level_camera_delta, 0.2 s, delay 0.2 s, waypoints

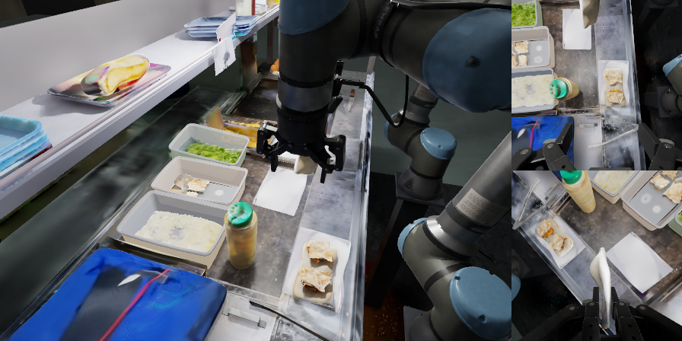R 188 429 809, -10 97 -24, -46 17 87, 17. L 81 350 451, 7 97 22, 94 1 -35, 88. Camera 740, 0 60 80, 100 0 0

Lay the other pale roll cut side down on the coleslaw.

R500501500500500500499 L499498496500500500499
